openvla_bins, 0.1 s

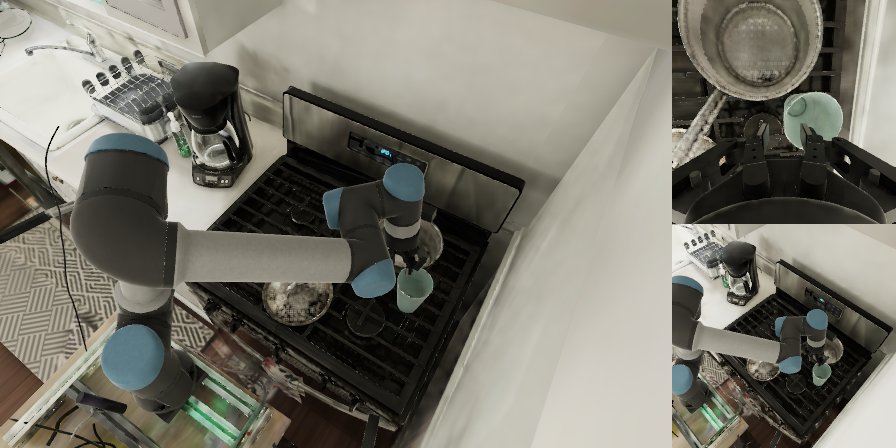R 156 100 953, 10 63 77, 84 37 -41, 38. Camera 1036, 1 -58 -82

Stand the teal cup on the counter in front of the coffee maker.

129 133 134 128 128 128 115
